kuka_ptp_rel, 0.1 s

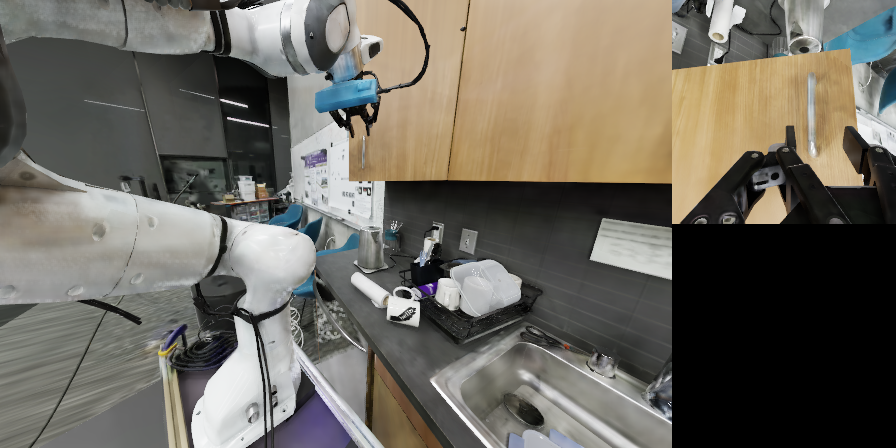R joints 19 -67 -13 -142 -1 125 -17, 362 26 653, 71 30 -63, -41 91 -3, 46. Camera -130 -362 528, 68 69 -25, 71 -70 -2

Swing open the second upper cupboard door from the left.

GRIP(46.3)
